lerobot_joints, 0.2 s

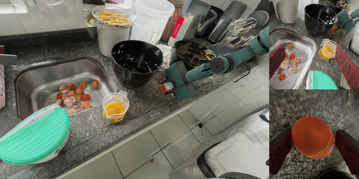R joints 66 67 82 113 -24 -6 -97, 572 -409 33, 43 3 -90, 90 11 43, 47. L joints -106 134 -88 127 66 -84 -73, 584 99 299, 31 -82 -48, -86 -46 22, 56. Base. Head -26 55. Camera 301 -23 493, 51 -38 -77, -41 -90 18
{"right_j1.pos": 66.4, "right_j2.pos": 66.8, "right_j3.pos": 81.7, "right_j4.pos": 112.7, "right_j5.pos": -23.9, "right_j6.pos": -6.0, "right_j7.pos": -97.1, "right_grip.pos": 55, "left_j1.pos": -105.7, "left_j2.pos": 134.0, "left_j3.pos": -87.8, "left_j4.pos": 127.1, "left_j5.pos": 66.3, "left_j6.pos": -83.5, "left_j7.pos": -73.2, "left_grip.pos": 65, "forward.pos": 0.0, "left.pos": 0.0, "turn_left.pos": 0.0, "pan.pos": -25.8, "tilt.pos": 54.5}

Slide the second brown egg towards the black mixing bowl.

{"right_j1.pos": 66.3, "right_j2.pos": 66.7, "right_j3.pos": 81.7, "right_j4.pos": 112.3, "right_j5.pos": -23.9, "right_j6.pos": -5.5, "right_j7.pos": -97.1, "right_grip.pos": 72, "left_j1.pos": -105.7, "left_j2.pos": 134.0, "left_j3.pos": -87.8, "left_j4.pos": 127.1, "left_j5.pos": 66.3, "left_j6.pos": -83.5, "left_j7.pos": -73.2, "left_grip.pos": 65, "forward.pos": 0.0, "left.pos": 0.0, "turn_left.pos": 0.0, "pan.pos": -25.8, "tilt.pos": 54.5}
